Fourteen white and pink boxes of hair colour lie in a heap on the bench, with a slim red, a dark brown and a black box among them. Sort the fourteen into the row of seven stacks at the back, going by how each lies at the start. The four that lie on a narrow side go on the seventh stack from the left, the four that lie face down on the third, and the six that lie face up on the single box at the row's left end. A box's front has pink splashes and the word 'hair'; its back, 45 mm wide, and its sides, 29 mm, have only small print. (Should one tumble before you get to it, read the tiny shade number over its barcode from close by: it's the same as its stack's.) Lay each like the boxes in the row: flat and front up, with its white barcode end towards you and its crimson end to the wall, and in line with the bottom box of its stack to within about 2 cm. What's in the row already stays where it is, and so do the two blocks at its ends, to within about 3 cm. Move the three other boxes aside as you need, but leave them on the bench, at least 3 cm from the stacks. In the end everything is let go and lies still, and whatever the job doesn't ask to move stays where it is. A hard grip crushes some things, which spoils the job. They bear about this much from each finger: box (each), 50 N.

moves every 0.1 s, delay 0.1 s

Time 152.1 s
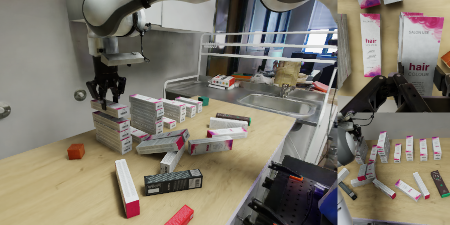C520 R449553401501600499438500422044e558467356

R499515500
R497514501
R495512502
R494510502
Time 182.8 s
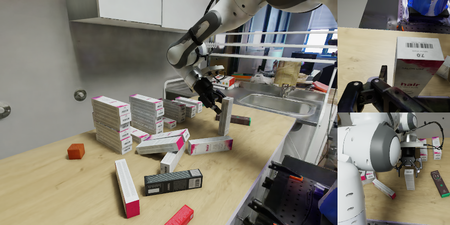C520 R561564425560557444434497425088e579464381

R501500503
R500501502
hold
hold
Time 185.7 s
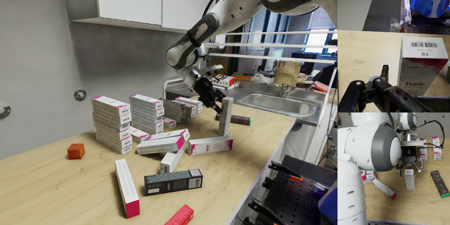C520 R561563426562556445434499425080e578466382

R501501503501500500460
R501501503501500500460
R501501502501500500460
R501501502501500500460
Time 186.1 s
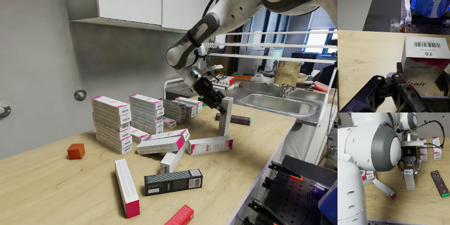C520 R562563426562556445434499425046e578466382

R500501502501500500460
R500501501501500500460
R499501501501500500460
hold
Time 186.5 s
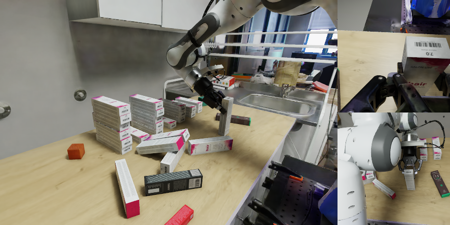C520 R562563427562556445434500425045e578465382

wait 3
R499495500
R499489500
R499472502501500501490
R498456503502500503490
R493449518508500510490
R488446532513500517490
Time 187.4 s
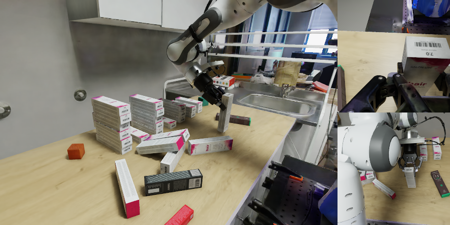C520 R561558429561559447434501425045e580463380

R481461555521499527490
R477477572526499534490
R474494580529499538490
R474506579529499540490
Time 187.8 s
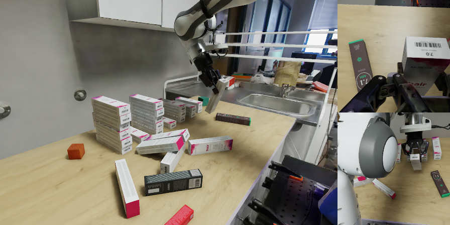C520 R555547447543584466435503424045e588454375

R474513574528499540490
R474516571527498540490
R474517568527498539490
R475518567528498538490
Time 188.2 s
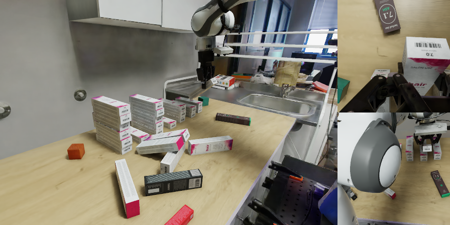C520 R546549474504600498435501424045e596449372

R477521564526498535490
R478524561525498533490
R482532553519499525490
R485541547514499518490
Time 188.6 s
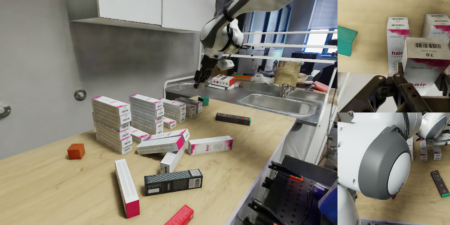C520 R538553494467591527436499423045e600450376

R489541533507499510490
R489535524504499506490
R490522517501499504490
R490511513501499503490
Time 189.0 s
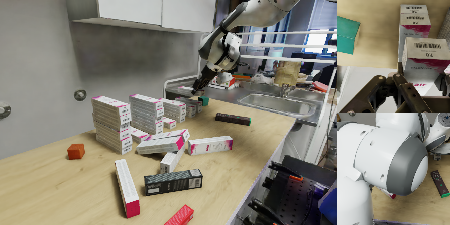C520 R537564501459584535436501423045e600456384

R492505511500499503490
R493503509500499503490
R495504509500499503490
R495505508
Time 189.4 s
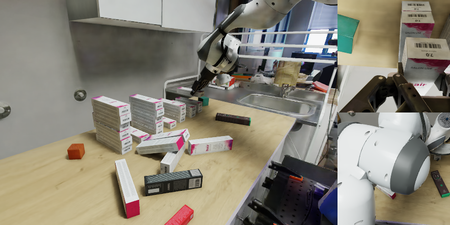C520 R536564503458584535436501423045e600457386

R496505507
R497505505
R498503503
R498501500
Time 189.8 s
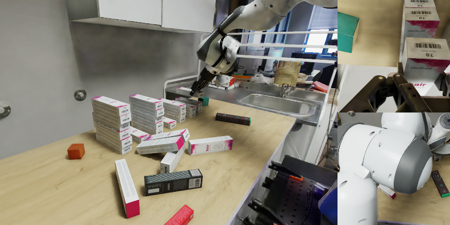C520 R535565505456583535437500423045e600459387

hold
R499498498
R500498497
R501499497
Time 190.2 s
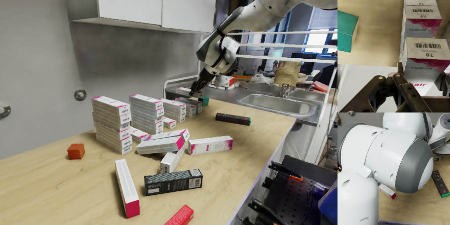C520 R535566505456583535437500422045e599459388

R502499497
R502499498
R502499498
R502499498
R501499498
R501499498
R501499498
R501499498
R501499498
R501500498
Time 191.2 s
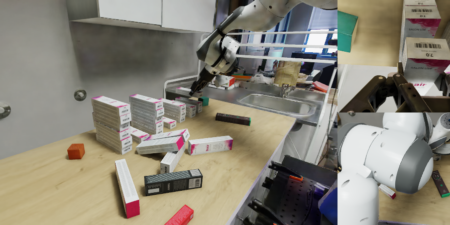C520 R535565505456583535437499422045e600459388

R501500498
R501501498
R501501498
R501506499
R500510501500499500490
R500514503
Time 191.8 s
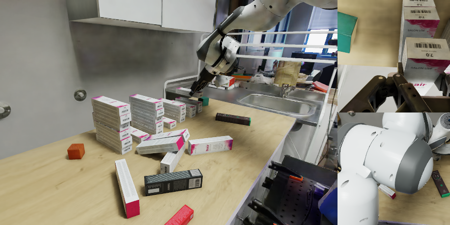C520 R535566504456583534437499422045e600459388

R499517504
R498519505
R497520506
R497517507
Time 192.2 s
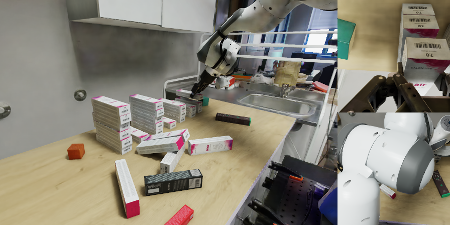C520 R536569503456583533438498421045e600460388

R497513509
R496509510
R496506510
R496504510503501501520
